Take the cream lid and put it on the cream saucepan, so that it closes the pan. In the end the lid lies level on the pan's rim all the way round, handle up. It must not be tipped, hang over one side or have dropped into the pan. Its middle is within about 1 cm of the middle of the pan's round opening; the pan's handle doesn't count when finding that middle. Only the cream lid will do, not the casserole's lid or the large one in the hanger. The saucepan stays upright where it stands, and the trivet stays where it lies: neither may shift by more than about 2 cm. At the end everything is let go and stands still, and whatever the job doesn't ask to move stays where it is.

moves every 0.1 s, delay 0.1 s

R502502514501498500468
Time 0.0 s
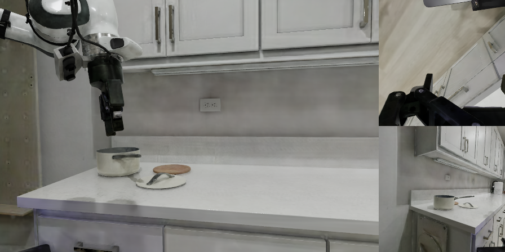C503 R455514387515598486456519588087e335453348

R505504528503495500468
R507506542504493499470
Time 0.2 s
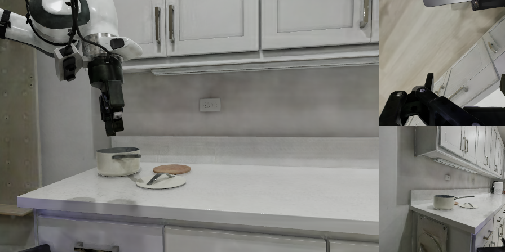C503 R455514389515598486455519587074e336453348

R508507550505492499481
R508507552505492500491
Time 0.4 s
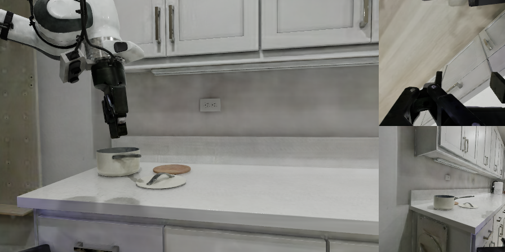C503 R456515396517598489451518585055e338452348

R506505539504495500500
R507504540504495500500
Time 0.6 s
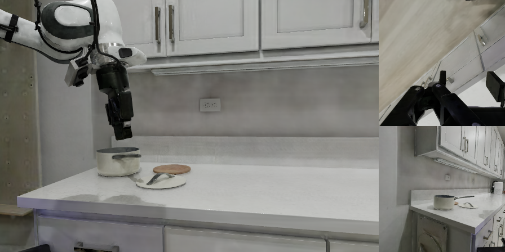C503 R457517403517598492447516583055e341450348

R508503543505495500500
R509503549506494500500
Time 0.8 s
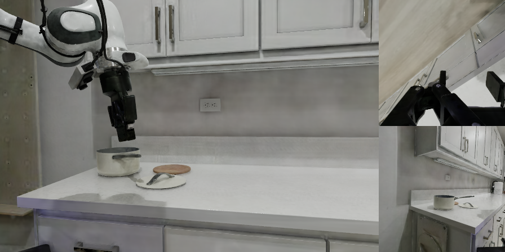C503 R458518407518598494445515582055e343449349

R508502539504495500500
R508503541504495500500
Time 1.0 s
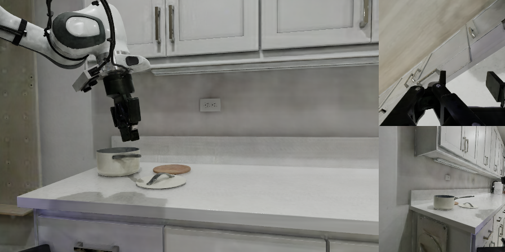C503 R459519414518598497442513581055e346448349

R508503544505494500500
R508504550505493500500
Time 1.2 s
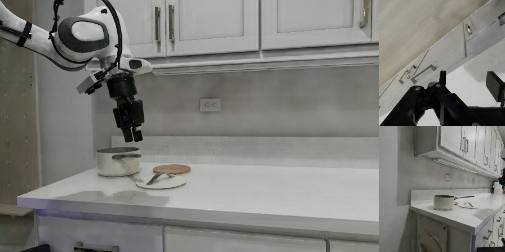C503 R460520419519598499440512579055e348446350

R507502540504495500500
R507503541504494501500
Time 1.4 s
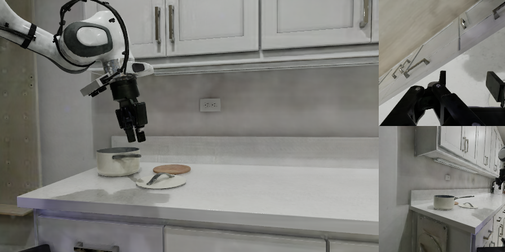C503 R460521425519598502437511577055e351445352

R508504544505494501500
R508505550505493500500
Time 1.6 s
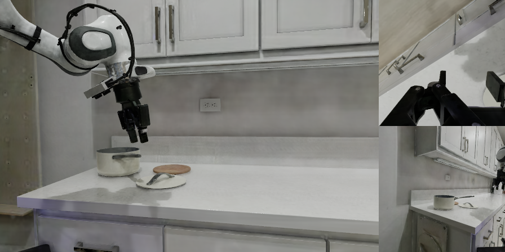C503 R461522430519598504436509576055e354444353

R507504540504494500500
R506505541504493500500
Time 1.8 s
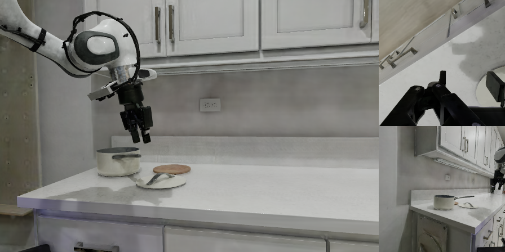C503 R462523437520598507433508574055e357443355

R506506544504492500500
R506506549505491500500
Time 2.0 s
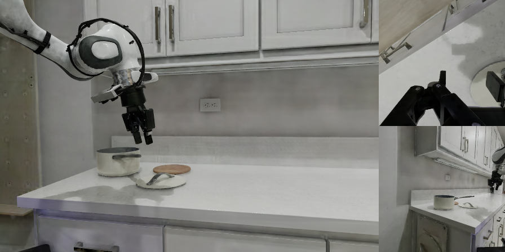C503 R462524442520598509432507573055e360442357

R506505540504492501500
R506506541504492501500
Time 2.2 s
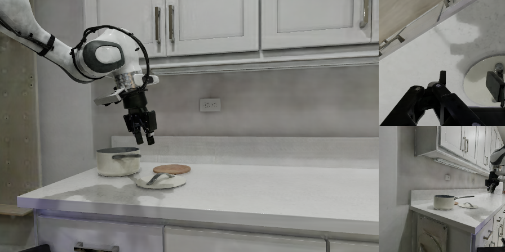C503 R463526448520597512429506570055e363441359

R506507544504491500500
R506508550505491500500
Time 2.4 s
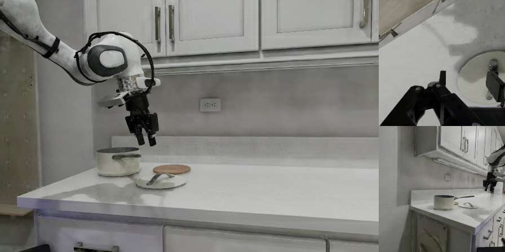C503 R463527453520597514427505568055e366440362

R504506540504492500500
R504508541504492500500
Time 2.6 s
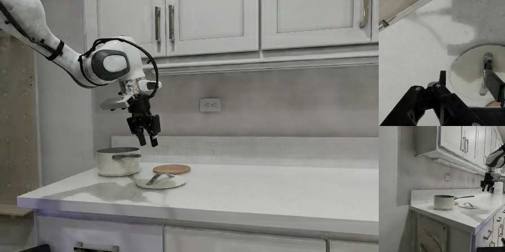C503 R463529459519597517424504565055e369440364

R504509543505492500500
R503510545505491500500
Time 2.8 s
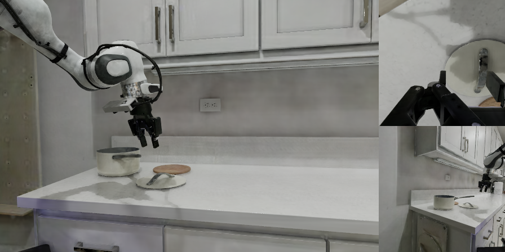C503 R464530464519596519423503563055e371439367

R503508537504493500500
R503507533503493500500
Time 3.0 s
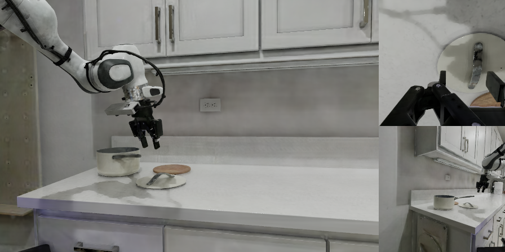C503 R463532470519596522420502561055e374439369

R503506530503494500500
R502504528503495500500
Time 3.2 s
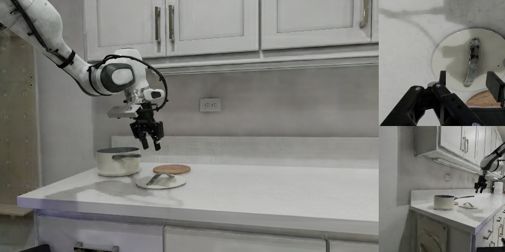C503 R464533473518596523419502559055e376439372

R501504525503495500500
R502502520502496500500
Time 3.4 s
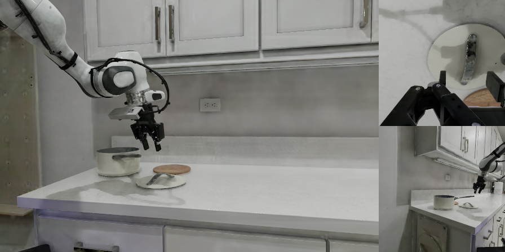C503 R463534476518595524418501558055e377439373

R502501517502497500500
R502501516
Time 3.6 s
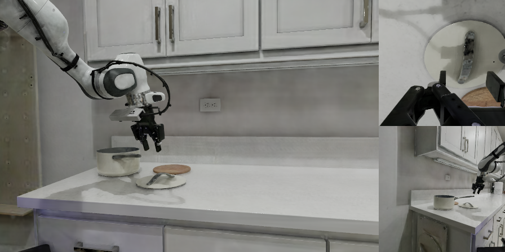C503 R463535478518595524418501557055e378439375

R501501516
R500501516
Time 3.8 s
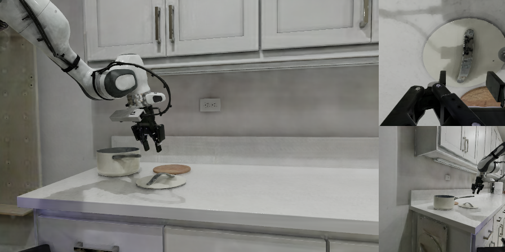C503 R463536479518595525417501556055e379439376

R500501516
R501500514
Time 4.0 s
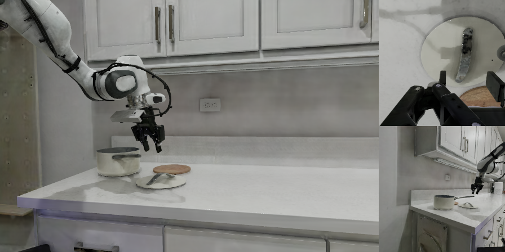C503 R463536481518595525417501556055e380439376

R502499511
R502498509
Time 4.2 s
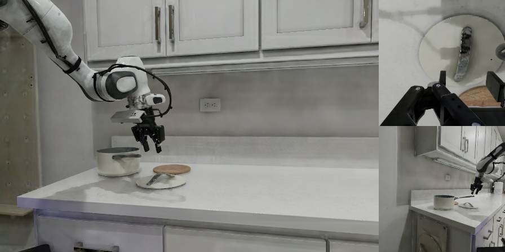C503 R463537482518595525417501555055e380439377

R502498507
R501497507
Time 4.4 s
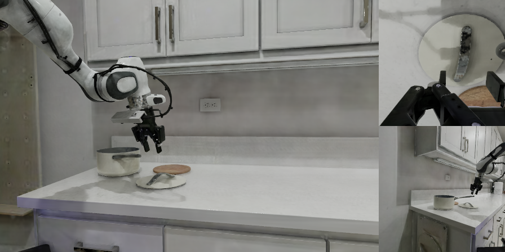C503 R463537482518595525417501555055e380439377

R501498506
R501499504
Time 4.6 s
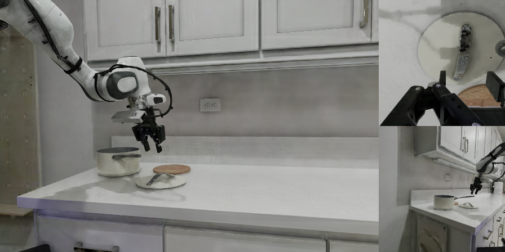C503 R463536483518595526417501556055e381439378

R501500502
hold
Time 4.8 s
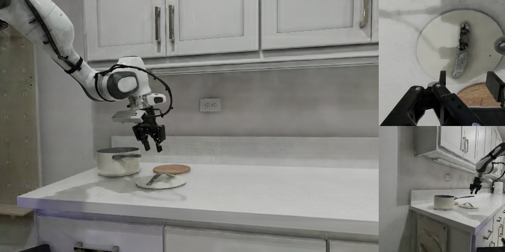C503 R464536484518595526417500556055e381440378

hold
hold
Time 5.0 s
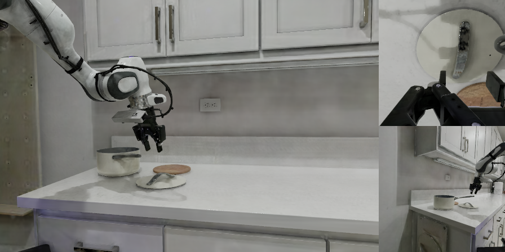C503 R464536484518595526417500556055e381440378

hold
R503508507
R506517516500501500500
R508528524500502500500
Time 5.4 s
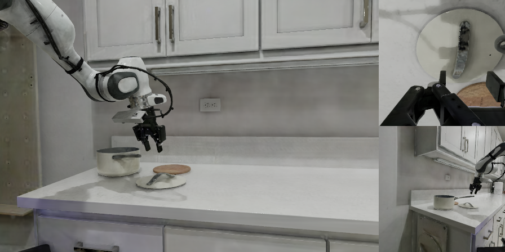C503 R464537485518595526417500555055e382440380

R510537530500503500500
R511538530500504500500
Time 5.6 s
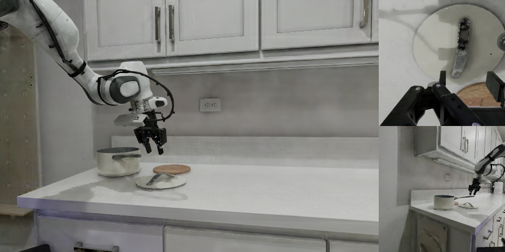C503 R465542488518595527417500556055e385441383

R511539525500504499500
R510536520500504499500
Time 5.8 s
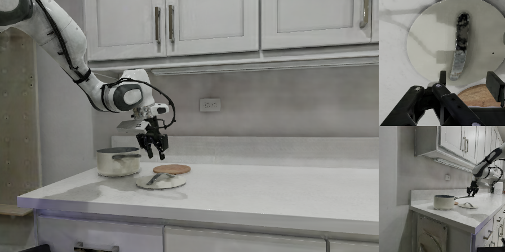C503 R466548493518595527418499557055e389442388

R508531515499504499500
R506520510499503499500
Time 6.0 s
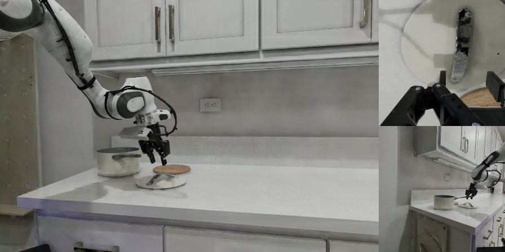C503 R467553495518595527419499558055e392443391

R504516507
R503513504
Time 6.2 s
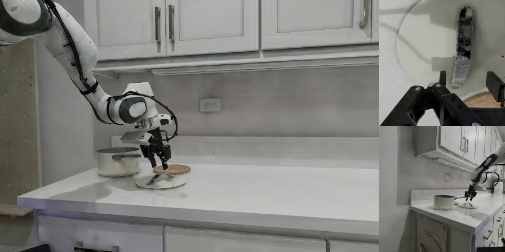C503 R468556496518595527419499558055e394444393

R502513503
R501512502
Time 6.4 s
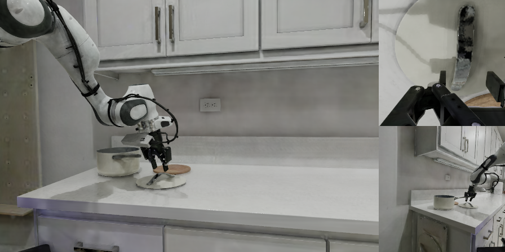C503 R468558496518595527419499559055e395445394

R501508501
R501508501
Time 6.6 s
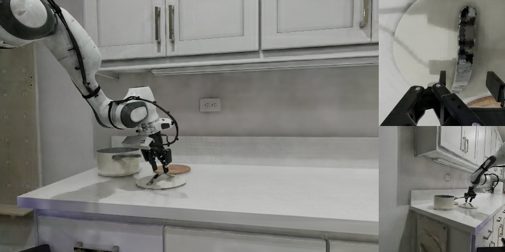C503 R468560497518595527419499559055e395445395

R501507500
R501509500
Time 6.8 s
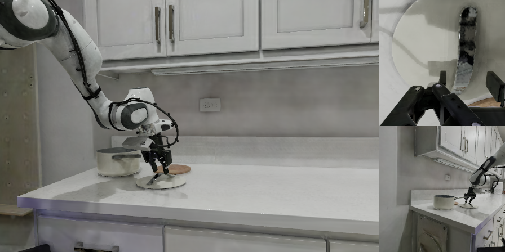C503 R468561497518595527419499559055e396446396

R500510500
R500508499
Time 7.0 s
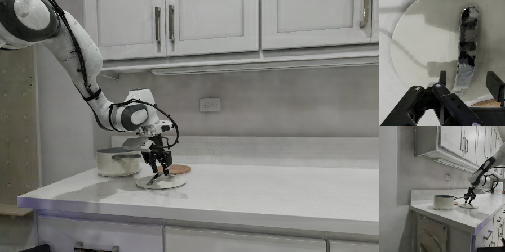C503 R469562497518595527419499559055e397446396

R500505499
R500502499
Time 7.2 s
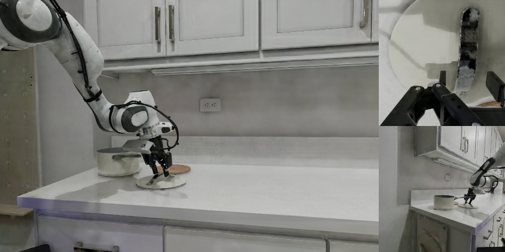C503 R469563497518595527419499559055e397446397

hold
hold
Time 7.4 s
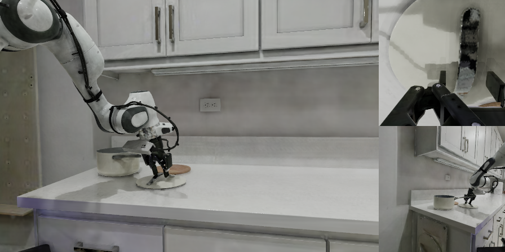C503 R469563497518595527419499559055e397446397

hold
hold
